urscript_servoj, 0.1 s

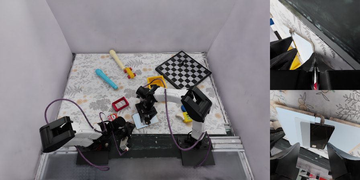R joints 50 109 69 -45 -16 28, 158 -14 25, -15 24 -96, 37 -89 -28, 60. L joints -65 65 4 17 13 102, 111 63 11, 11 -73 -67, -9 66 -74, 0. Camera -195 54 953, 53 0 -85, -1 -100 -1
servoj([0.8808, 1.9004, 1.2074, -0.7827, -0.2812, 0.4971]) # right
rq_move(90) # right
servoj([-1.1263, 1.1265, 0.0740, 0.2968, 0.2272, 1.7846]) # left
rq_move(255) # left

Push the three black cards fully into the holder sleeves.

servoj([0.9015, 1.9178, 1.2387, -0.7664, -0.2720, 0.5098]) # right
servoj([-1.1249, 1.1317, 0.0749, 0.2911, 0.2301, 1.7857]) # left
